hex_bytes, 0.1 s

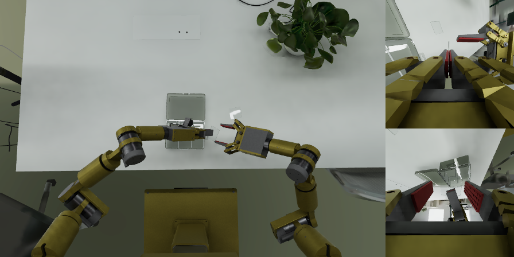R 106 1214 152, -71 66 25, -33 1 -94, 59. L 60 1213 158, 76 65 10, 65 -72 -26, 1. Camera 1356, 0 99 14, 100 0 0

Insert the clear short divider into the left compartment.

8AB7F376D7D78EE79C4537E57A678B87473493DFFF
